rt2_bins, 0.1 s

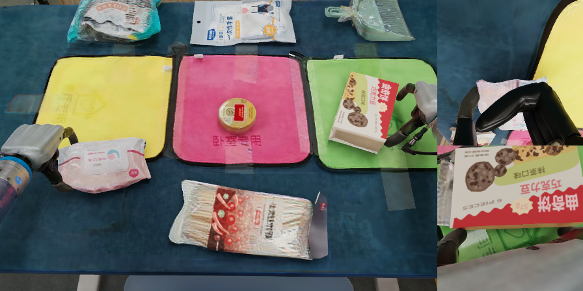R 467 -326 30, 19 44 -88, 91 -40 0, 104, tips 4 67 145, 4 161 145, -14 84 91, -31 83 84, -45 82 69. L 363 314 33, 4 -40 -91, 99 11 0, 91, tips 11 73 137, 21 152 144, 32 81 98, 42 80 77, 56 83 63. Camera 8 -1 695, 52 4 -85, 2 -100 -3

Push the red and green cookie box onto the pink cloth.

0 129 137 128 128 127 111 0 128 128 128 128 128 128 128 128 128 128 128 128 128 128 128 135 120 128 129 128 122 128 128 128 128 128 128 128 128 128 128 128 128 128 128 128 128
